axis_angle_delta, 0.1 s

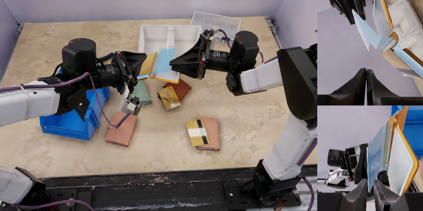R 328 -78 202, 24 97 0, -2 0 -100, 9. L 335 11 216, 39 -87 -28, 4 33 -94, 0. Camera -119 -15 702, 53 -2 -85, -4 -100 0

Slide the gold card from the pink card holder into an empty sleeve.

right gripper: 0.5
left position: -0.3 0.1 -0.1; rotation: 0.38 0.27 0.89 0.6
